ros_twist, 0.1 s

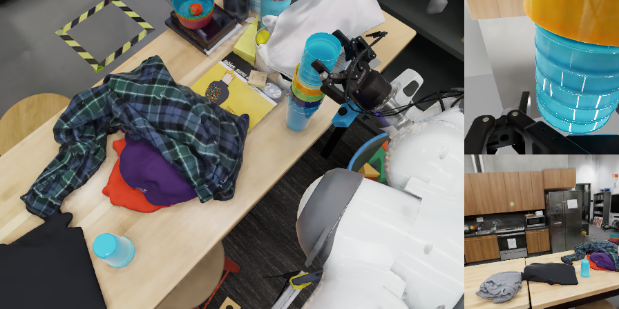R 618 326 324, -11 90 42, -99 -13 1, 88. Camera 123 149 909, 30 26 -92, 65 -76 0

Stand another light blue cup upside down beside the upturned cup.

twist: {linear: {x: 0.000, y: 0.004, z: 0.000}, angular: {x: 0.00, y: 0.00, z: 0.00}}
gripper: {position: 0.085}
